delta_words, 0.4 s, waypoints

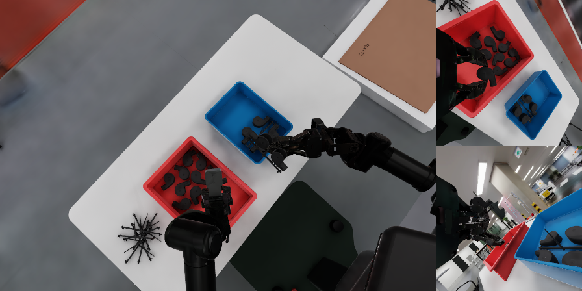R 146 871 196, -99 8 -9, 12 72 -69, 4. L -24 988 75, -4 91 42, 100 0 10, 39. Camera 1098, -2 97 23, 100 2 0

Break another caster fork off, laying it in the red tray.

R right 0 close 4 L right 10 down 60 away 5 tipnear 1 close 12
